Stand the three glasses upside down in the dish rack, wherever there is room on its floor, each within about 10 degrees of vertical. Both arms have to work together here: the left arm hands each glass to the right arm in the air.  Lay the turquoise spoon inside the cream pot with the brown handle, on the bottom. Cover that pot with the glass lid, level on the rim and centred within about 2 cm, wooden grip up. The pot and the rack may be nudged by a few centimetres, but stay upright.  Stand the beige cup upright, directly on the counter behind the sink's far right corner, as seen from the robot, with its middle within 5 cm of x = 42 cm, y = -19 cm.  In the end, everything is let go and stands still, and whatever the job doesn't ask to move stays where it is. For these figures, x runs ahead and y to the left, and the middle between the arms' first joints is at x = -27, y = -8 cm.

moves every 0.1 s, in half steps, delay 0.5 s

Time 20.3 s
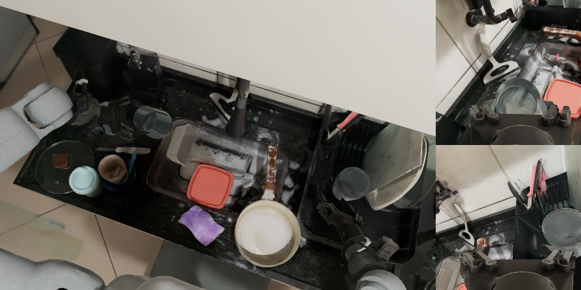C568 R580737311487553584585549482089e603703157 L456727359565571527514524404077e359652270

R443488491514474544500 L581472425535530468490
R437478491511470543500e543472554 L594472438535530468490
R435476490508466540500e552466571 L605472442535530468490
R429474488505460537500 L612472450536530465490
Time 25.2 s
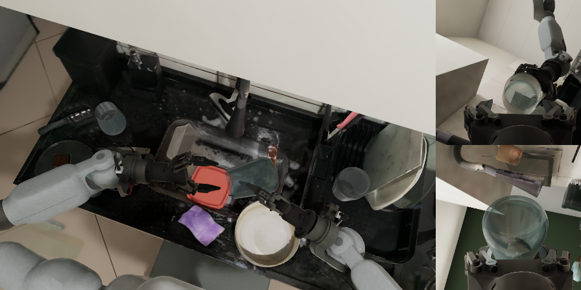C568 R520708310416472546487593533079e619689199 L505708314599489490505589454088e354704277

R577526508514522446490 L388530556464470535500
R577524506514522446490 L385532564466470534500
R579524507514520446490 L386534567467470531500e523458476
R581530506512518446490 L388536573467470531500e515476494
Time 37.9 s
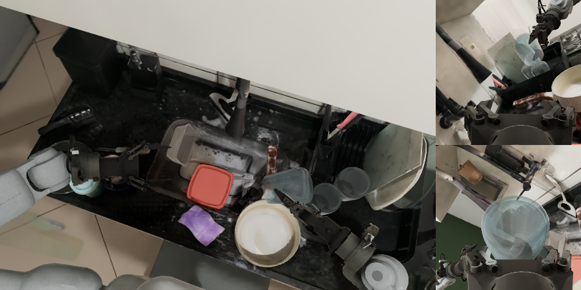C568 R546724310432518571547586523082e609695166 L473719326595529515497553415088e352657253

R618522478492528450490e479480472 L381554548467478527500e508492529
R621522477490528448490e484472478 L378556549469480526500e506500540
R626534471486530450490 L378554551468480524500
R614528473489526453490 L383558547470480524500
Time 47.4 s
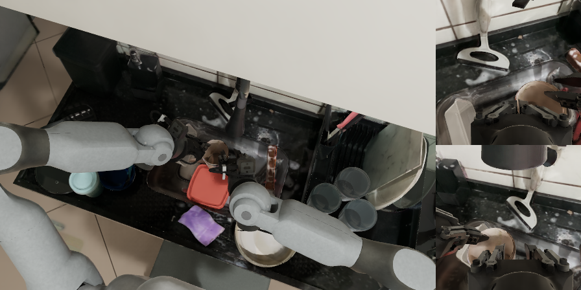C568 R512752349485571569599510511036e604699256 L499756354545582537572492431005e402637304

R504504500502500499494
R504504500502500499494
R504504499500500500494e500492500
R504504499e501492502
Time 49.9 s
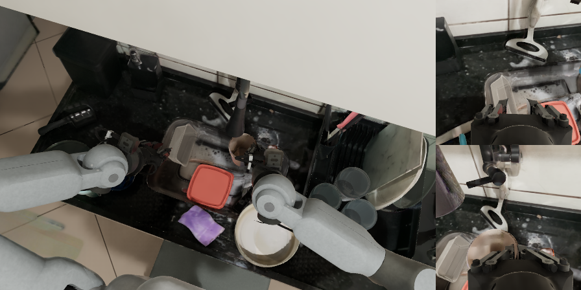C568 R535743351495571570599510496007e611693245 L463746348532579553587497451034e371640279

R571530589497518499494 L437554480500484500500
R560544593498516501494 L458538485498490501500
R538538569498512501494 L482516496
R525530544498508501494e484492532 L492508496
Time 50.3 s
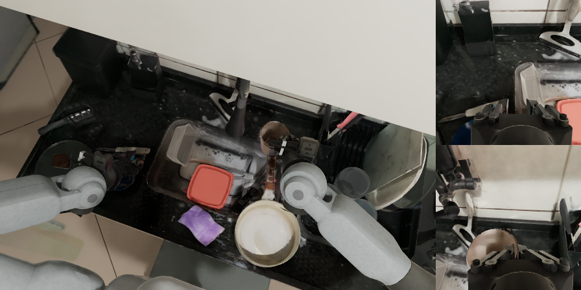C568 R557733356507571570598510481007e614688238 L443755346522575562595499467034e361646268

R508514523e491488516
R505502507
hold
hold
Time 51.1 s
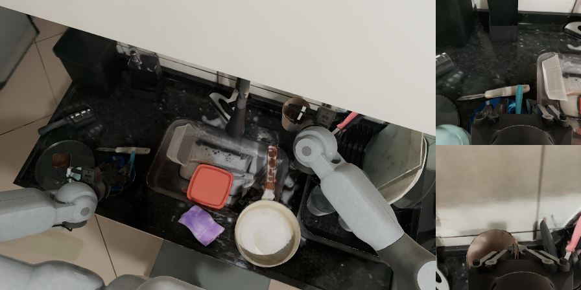C568 R574741377517571568594510466007e609688248 L431765343515575565597500477034e361647267

hold
R500512500 L502506506500502500500
R501526502 L506514511500504500500
R501558502496500500494 L512530526500510500500
R501582502493500498494 L515542535500514500500
R498598501493498498494 L509540535500508500500
R498604501 L506530528
R500592500 L504518518
R499578498496500500494 L503510509
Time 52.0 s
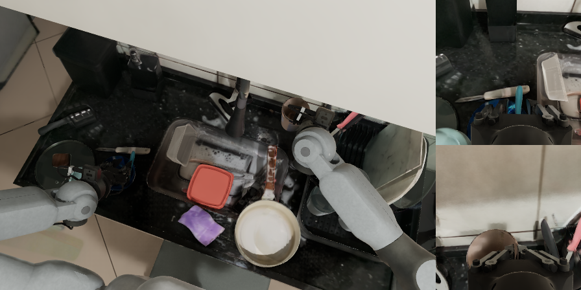C568 R574743377517571568594510466007e609689249 L432767345517574565597500474034e360649269

R497554499e493510511 L501506504500500500466
R497538499 L501502502500500500466
R499522498 L500500500500500500478
R500512500 L502500499500500500487
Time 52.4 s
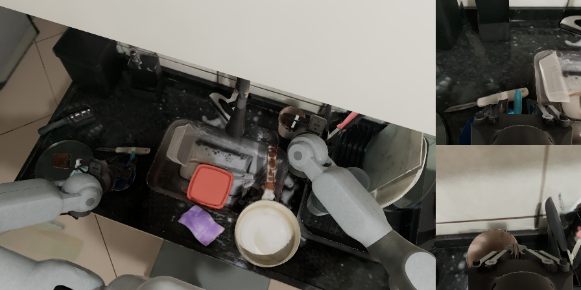C568 R574761378517573566594508466007e608694251 L434774351520574564595500470034e357659275

R499510498498500501524 L500500500500500500487
R499506498500500500524 L502500499500500500487
R497504499500500500519
R497504499500500500505
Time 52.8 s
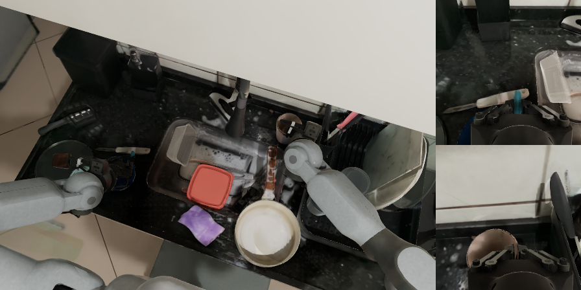C568 R574770378517574565594508466007e607697252 L434775352520574564595500470014e357661276

R499504498
R499504498
hold
hold
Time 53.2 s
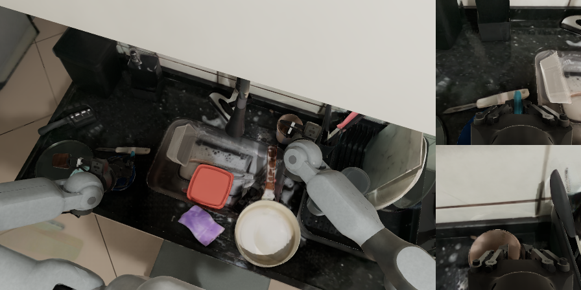C568 R574771378517574565594508466027e607697253 L434775352520574564595500470014e357661276

hold
hold
R498492494 L500488500
R498486490 L500476500
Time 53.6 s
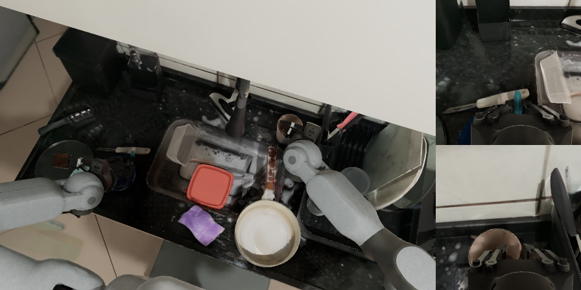C568 R574772378517574565594508466029e607697252 L434775352520574564595500470014e357661275

R495464481 L501448502
R494448472 L500426500
R492422471 L510402503
R493408470 L520390501
R494384472 L543396495502510499490
R495374470 L558408489503518501490
R504382458508496497500 L578444475499530503490
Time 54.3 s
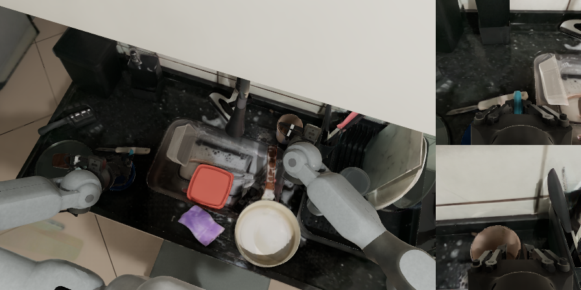C568 R573768375518574565594508466029e608696251 L434768351520575563595500470014e359654272

R511398443511494496500 L596474465499542503490e500508517
R528432413512494493500 L597492458497548503490e500514534
R537452397516494492500 L599494457494548502490
R544470382518492491500 L598494460495546504490
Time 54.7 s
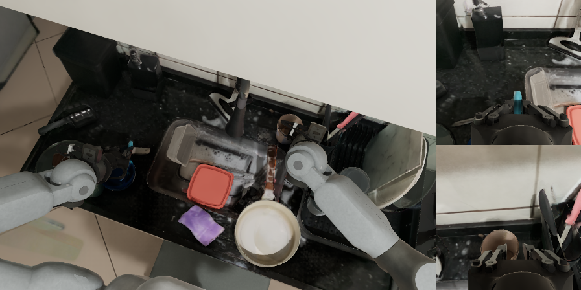C568 R572751367518575564594507466029e611690245 L440748350522575562594500466014e362642263

R548476376518490491500 L601494461497544503490
R555480371519492493500 L601498456497538503490e565460561
R559482372519494493500 L600500454497534503490e580450562
R566490373517496494540 L604502451498532505490
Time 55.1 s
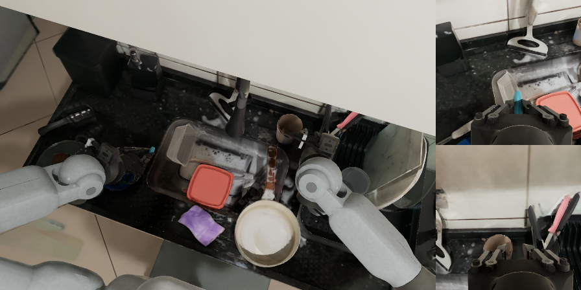C568 R574734354517569570596506471029e616686229 L459743342538577551579501439014e364641266

R573496373515498494540 L607504450497528503490
R580504375514500497540 L610506447497522503490
R584506375512502498530 L610506445497518503490
R591510377513502500518 L613508443499516503490
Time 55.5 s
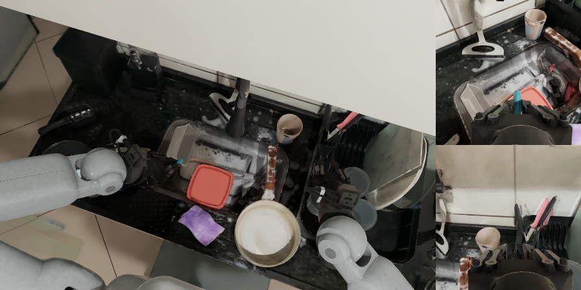C568 R581728331514557581598503481029e617691193 L480743332549580535557501418014e374637278

R596510379513502500508 L615508443499512503490
R603516381511504500500e360478409 L615510441500510504490
R598514385511504500500e385476436 L615508443501508504490e617508540
R578518405504504500500 L617508442501508502490e608526545
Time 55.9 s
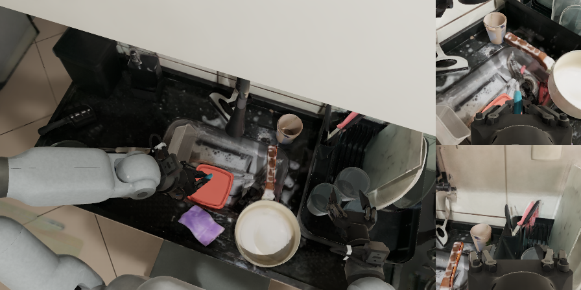C568 R591726308510546588599500489076e599697153 L501744321552582524542500409014e394629290

R561512429505504502500 L620510437496510501490
R532504465 L615508441496510501490
R518506485 L609506449501508502490e595544531
R503500497 L579504465e559554540
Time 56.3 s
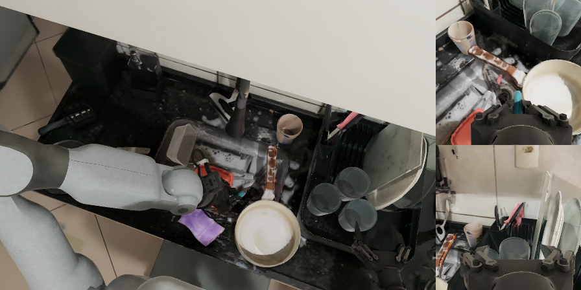C568 R606726287506537593600500493089e572698130 L524746309551584519534501406014e420625298

L555500471496502500490
L526498488
L511498500e502512510
Le495512510
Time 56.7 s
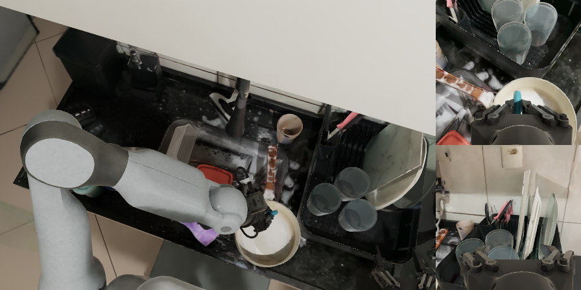C568 R616728275507534594600501492089e562696125 L546749297550586515528501404014e441629303

hold
L503498501
hold
hold
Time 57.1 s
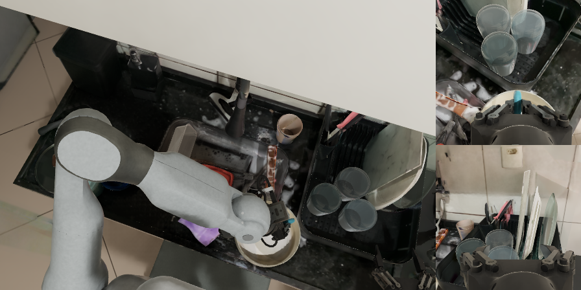C568 R616728275507534594600501492089e562696125 L555749292549586514526500404014e449636308

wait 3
L500510500
L500522500
L497552499e508564544
L497572497e511590558
L495588487
L497590491
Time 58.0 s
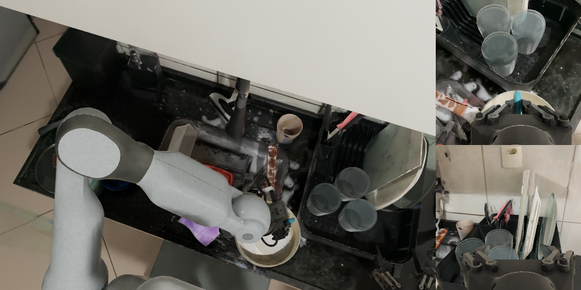C568 R616728275507534594600501492089e562696125 L555750292549586514527500404014e449638310

L492594495e515598539
L495594498e505614543
L497576492
L499554496
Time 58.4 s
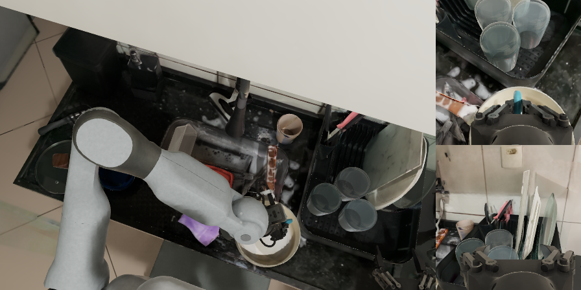C568 R616728275507534594600501492089e562696125 L556760293550586514527500404014e451649317

L500538500e490566519
L495536498e482576521
L496526495
L498514494
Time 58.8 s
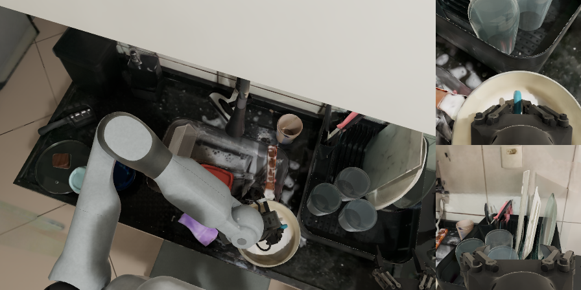C568 R616728275507534594600501492089e562696125 L555778292549586514526500404014e454667323

L499508498500500500522e484542508
L499506498500500500522e478550510
L499504496497500499518
L502498499499500498505
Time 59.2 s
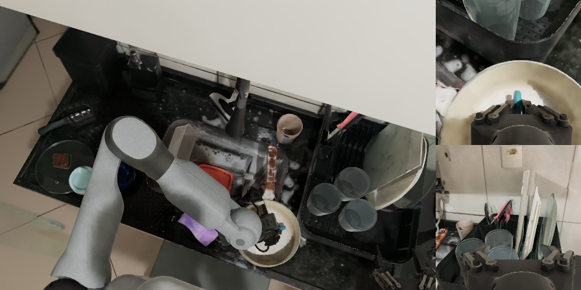C568 R616728275507534594600501492089e562696125 L555785292550586514527500404014e453678326

hold
hold
hold
L499492498
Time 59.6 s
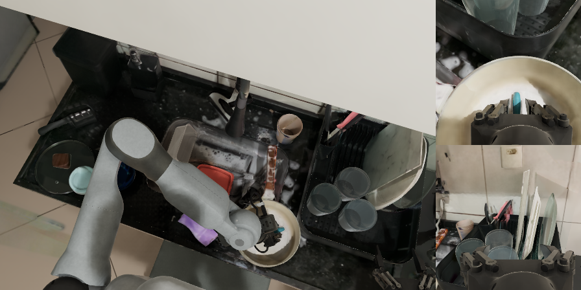C568 R616728275507534594600501492089e562696125 L555787292549586514526500404032e451685327

L499482498
L498454501
L496432501e477480502
L489400500e465458502
L480380492
L470374500
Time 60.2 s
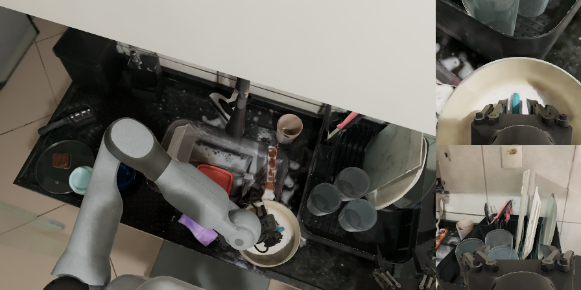C568 R616728275507534594600501492089e562696125 L555786291550586513527500404034e450685328

L462386506
L435416526503500497540e406424481
L414440544503500497540e376432475
L388466560502500499531
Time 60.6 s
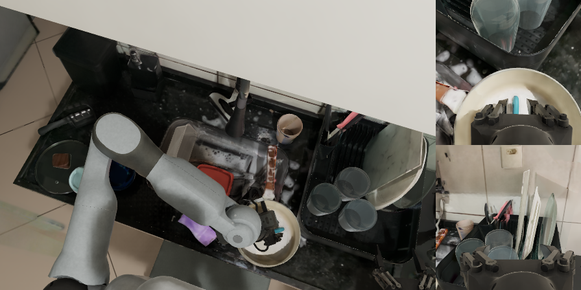C568 R616728275507534594600501492089e562696125 L552771291549586513527499404034e445678328

L381476565501500497513
L377482566e336486441
L379480564e345478421
L376478569502498499500
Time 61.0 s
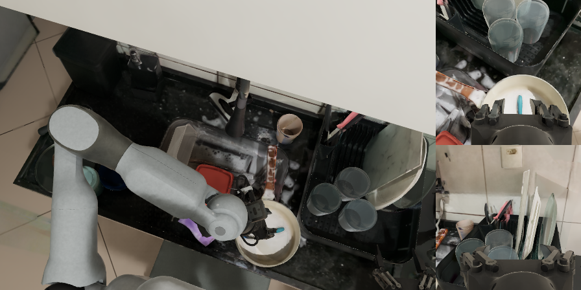C568 R616728275507534594600501492089e562696125 L542750294551585513527499404055e428664325

L377482566
L375484565502500499500
L372484564502502499500
L371486560499502498500e420496387
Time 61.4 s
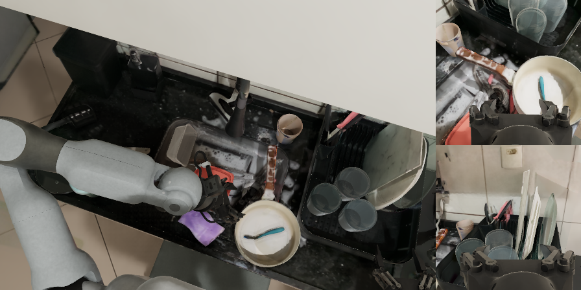C568 R616728275507534594600501492089e562696125 L518745307552584513526499404077e396660315

L370488558499502498500
L366490554500504500500
L370492546498506501500e449536421
L369494544498506501500e473500427
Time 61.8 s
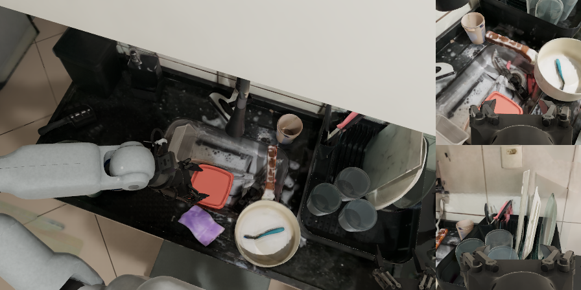C568 R616728275507534594600501492089e562696125 L493741319553584512524499403077e372654293

L362496542498508501500
L358500537498510501500
L357502534499512503500e503472463
L355504530497512503500e504478477
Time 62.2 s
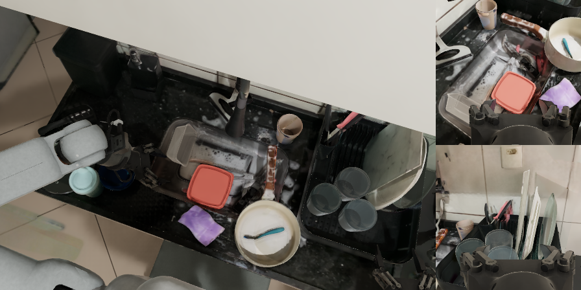C568 R616728275507534594600501492089e562696125 L466740329554584508518498402077e357659274

L354504530498512505500
L354504530497512503500
L355502530499512503500
L358508531499512503500
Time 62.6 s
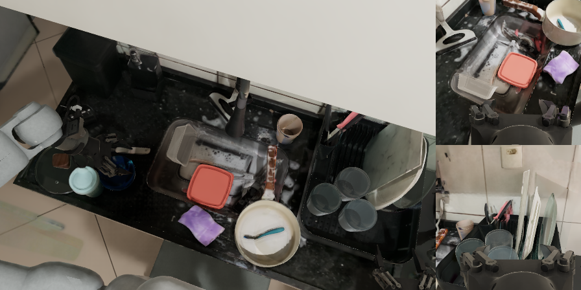C568 R616728275507534594600501492089e562696125 L440740335554584501507497400077e354657262

L361512528497512503500e509502535
L376524529499508503500e511500543
L386536527500506504500
L412558522
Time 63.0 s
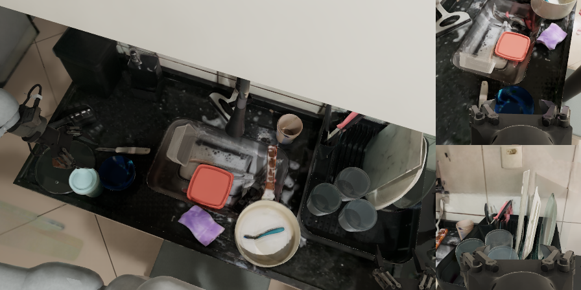C568 R616728275507534594600501492089e562696125 L411740339552585492495494400077e354655261

L427572521499500503500e506528545
L442578517e511522547
L448580515
L466562511
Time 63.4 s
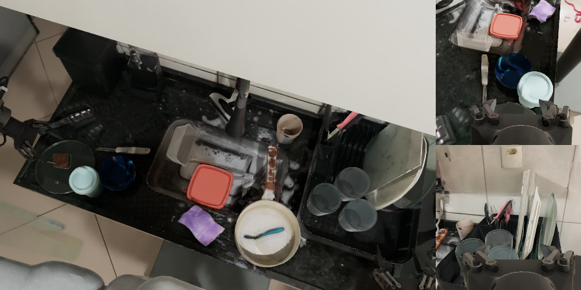C568 R616728275507534594600501492089e562696125 L385744344549586486485493401077e355657267

L477538506
L488514507e511494517
L494506502e509486514
L493502498
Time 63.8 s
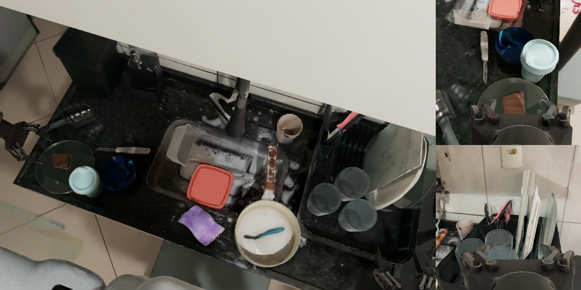C568 R616728275507534594600501492089e562696125 L372758347548586485483493402077e355664275

hold
hold
hold
hold
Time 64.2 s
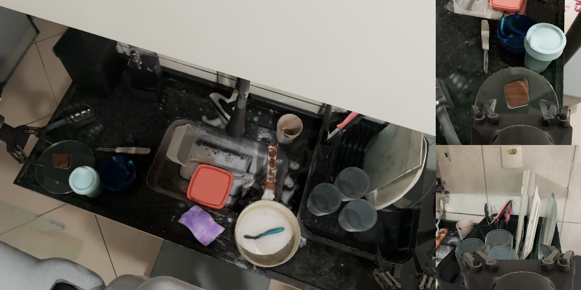C568 R616728275507534594600501492089e562696125 L369765349549586486484493402077e355668278

hold
L506510498
L509520497499498498500
L523544492501494497500
L531562491502492499500e500502500
L533554486e502500506
L527542486497498499500
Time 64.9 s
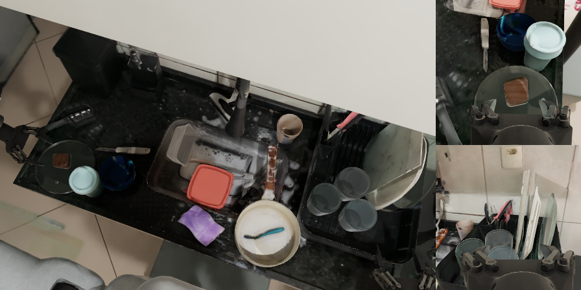C568 R616728275507534594600501492089e562696125 L368765349548586486484493402077e356668279

L517526494
L512516493
L506504500500500500460
L504502499500502500460
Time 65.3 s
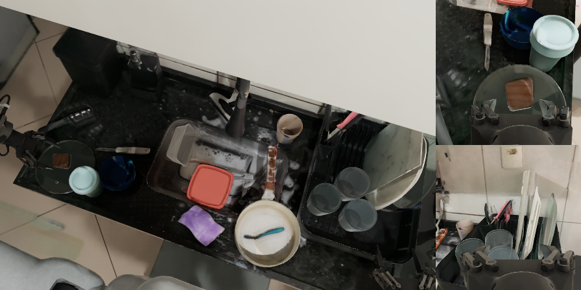C568 R616728275507534594600501492089e562696125 L372774348549586489488494401077e355669279

L502500499500500500464
L502500499500500500482
L502500499500500500482
L504500499500500500482
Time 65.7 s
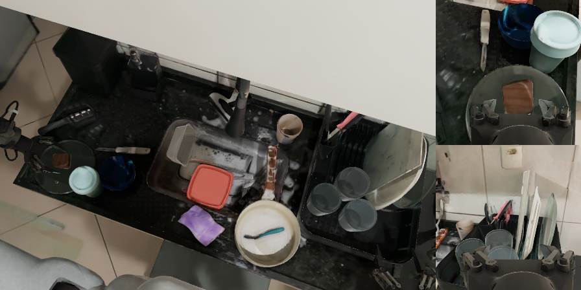C568 R616728275507534594600501492089e562696125 L375779347550586489489494401072e355670279

hold
hold
hold
hold
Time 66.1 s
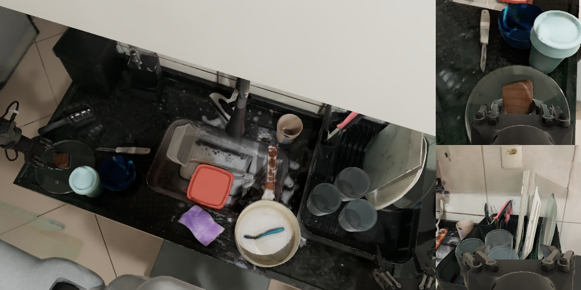C568 R616728275507534594600501492089e562696125 L375779347550586489489494401049e355670279

L500494500
L500488500
L492458507
L487432516
L481406524
L482396521
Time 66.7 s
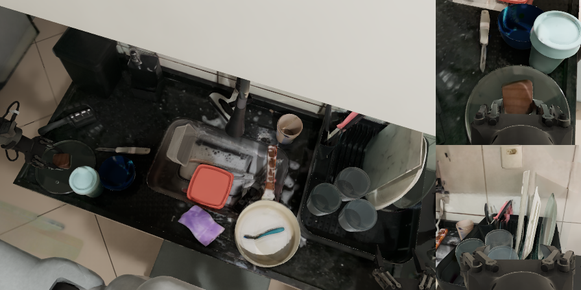C568 R616728275507534594600501492089e562696125 L375779347550586489489494401049e355669279

L492378514
L503368503e524426478
L535390496503498501490e531416474
L559422487503494501490
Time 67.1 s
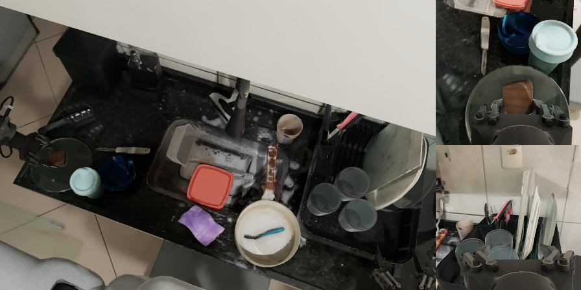C568 R616728275507534594600501492089e562696125 L374771347550586488488493401049e356665278

L599462474501492497490
L624484471502490499490
L638494464501490497490e532440465
L639496462501490497490
